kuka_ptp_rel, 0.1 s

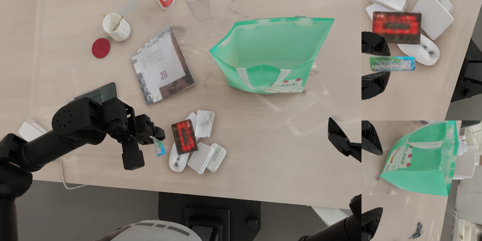R joints 3 -8 -47 -130 32 48 94, 381 -441 216, 76 32 -57, 39 -92 1, 92. L joints -50 45 -71 -113 -19 -7 -91, 295 94 85, -24 -8 -97, -32 95 0, 27. Camera 297 -200 851, 8 26 -96, 2 -96 -26

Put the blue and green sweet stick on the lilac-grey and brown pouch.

L: PTP_REL {A1 0.71, A2 -1.46, A3 2.70, A4 3.94, A5 -0.35, A6 3.54, A7 2.16}
L: GRIP(0.0)
